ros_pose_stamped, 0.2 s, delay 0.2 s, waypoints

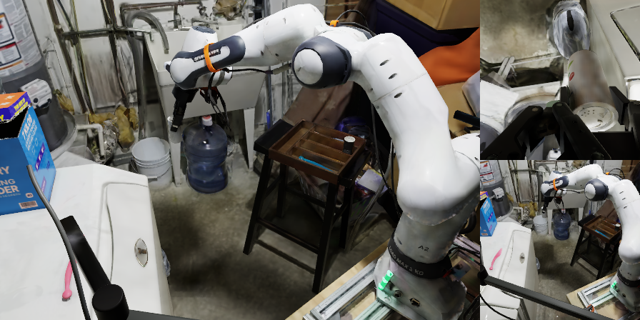R 794 174 58, 22 26 -94, -83 56 -4, 42. Camera -196 648 756, 63 -47 -62, -60 -80 0
pose: {position: {x: 0.7936, y: 0.1736, z: 0.0576}, orientation: {x: -0.465, y: 0.868, z: 0.065, w: 0.160}}
gripper: {position: 0.0419}

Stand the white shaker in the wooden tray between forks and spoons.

pose: {position: {x: 0.8088, y: -0.0576, z: 0.0075}, orientation: {x: -0.333, y: 0.928, z: 0.049, w: 0.163}}
gripper: {position: 0.0017}
